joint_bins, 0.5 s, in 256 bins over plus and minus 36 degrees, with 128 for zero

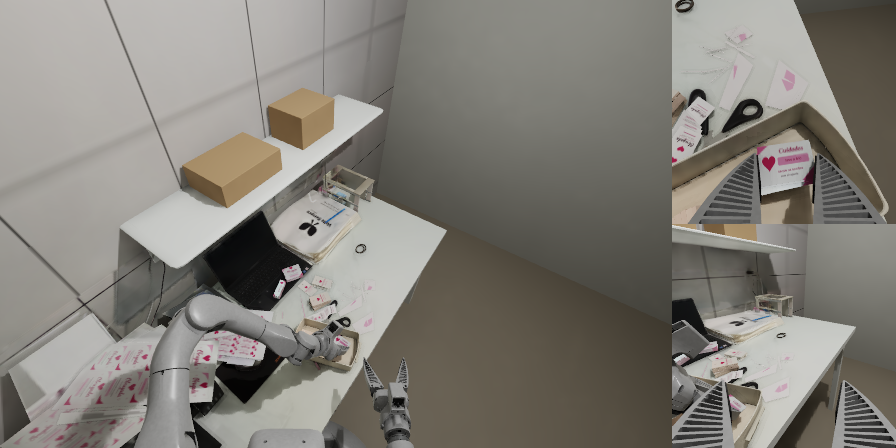R joints -126 6 8 -164 4 -16 8, 347 -258 236, 94 0 -33, 0 -100 -1, 119. L joints -50 14 135 -109 -122 1 33, 484 -123 64, 40 -41 -82, -72 -70 -1, 61. Camera -63 -61 1311, 70 -3 -72, -1 -100 3

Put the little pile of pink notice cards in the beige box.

128 128 128 128 128 128 128 253 140 123 132 139 134 123 126 96
